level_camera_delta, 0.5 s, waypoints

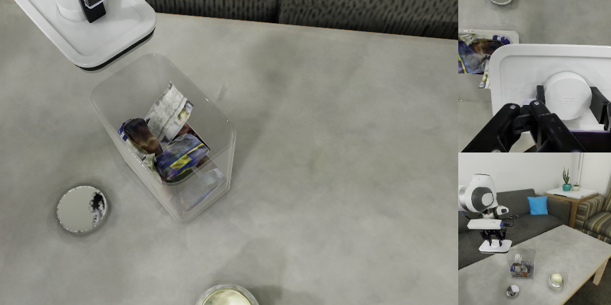R -164 367 375, -2 100 1, -67 -2 74, 51. Camera 579, -1 89 45, 100 1 0

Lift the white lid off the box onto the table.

R464518543500503498460
